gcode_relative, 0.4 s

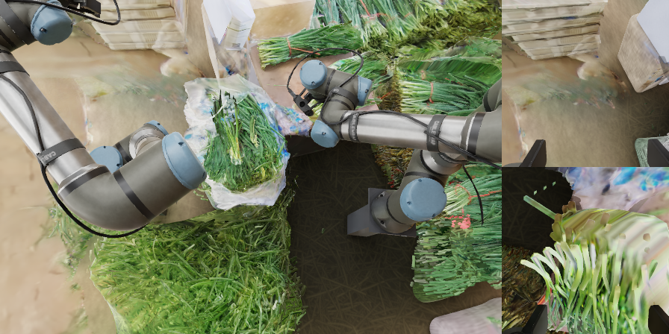R 370 -212 102, 29 -33 -90, 74 67 0, 87. L 366 536 430, 47 2 -88, 2 -100 -1, 87. Camera -248 19 1099, 32 2 -95, 10 -99 1

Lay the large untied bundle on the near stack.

T1 G91 G1 X5.9 Y-7.5 Z-20.6 A0.0 B0.0 C0.0 S87.3
